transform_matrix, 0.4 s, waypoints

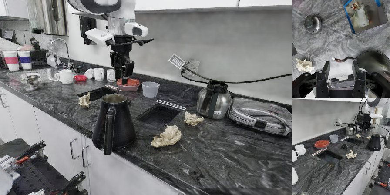R 434 -84 186, 13 12 -98, -31 -94 -16, 50. Camera 10 -465 335, 80 48 -36, 54 -84 7
matrix: 0.940 -0.314 0.131 0.434 -0.330 -0.936 0.123 -0.084 0.084 -0.159 -0.984 0.186; gripper: 0.050

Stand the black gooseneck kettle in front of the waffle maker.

matrix: 0.944 -0.319 0.086 0.334 -0.331 -0.913 0.240 -0.131 0.001 -0.255 -0.967 0.185
